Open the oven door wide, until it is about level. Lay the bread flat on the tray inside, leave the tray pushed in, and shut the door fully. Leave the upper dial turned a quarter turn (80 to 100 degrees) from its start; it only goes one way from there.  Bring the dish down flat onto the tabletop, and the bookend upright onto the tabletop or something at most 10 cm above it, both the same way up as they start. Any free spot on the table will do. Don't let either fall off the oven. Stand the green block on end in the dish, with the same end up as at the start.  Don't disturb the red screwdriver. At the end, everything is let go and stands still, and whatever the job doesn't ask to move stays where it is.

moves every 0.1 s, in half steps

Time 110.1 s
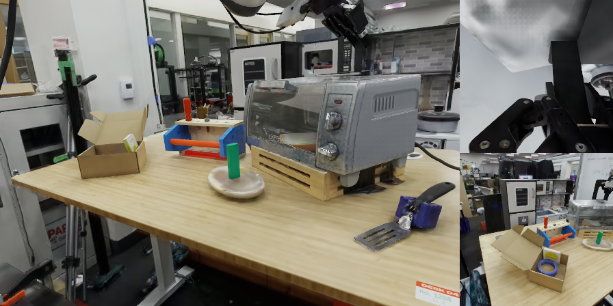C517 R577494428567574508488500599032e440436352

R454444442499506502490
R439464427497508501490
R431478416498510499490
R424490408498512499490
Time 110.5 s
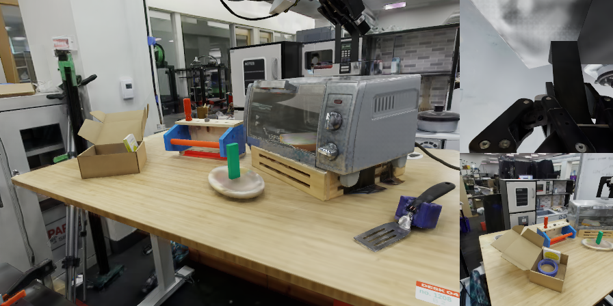C517 R571488420567574506491501600032e435429345

R437494426500510500490
R435494425503510499490
R434494423503510499490
R430494414501512498490
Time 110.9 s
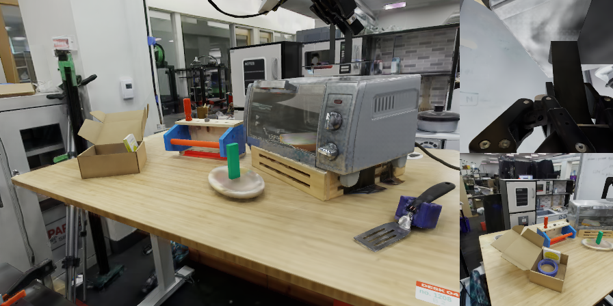C517 R564489410567575502495501600032e429424337

R442492434503510499490
R438492429503510499490
R435492425504510497490
R429492416502512496490
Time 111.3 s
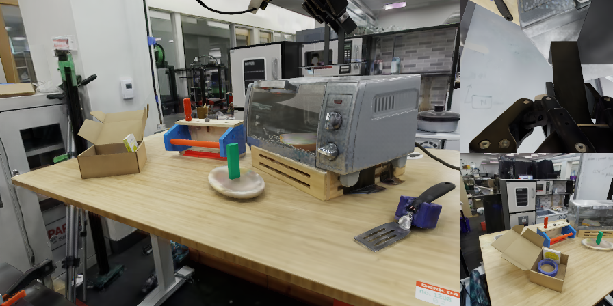C517 R558489403567575500498502600032e424421330

R443492432504510497490
R440492430503508499490
R437492426503510499490
R432494419504510497490
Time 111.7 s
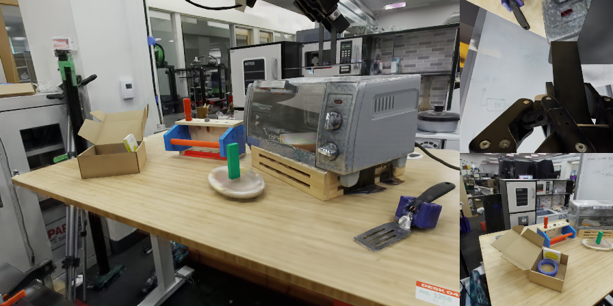C517 R550489391566575496503502600032e419418319

R444494439504508497490
R440494437504508497490
R437492431504510497490
R431492421504512497490
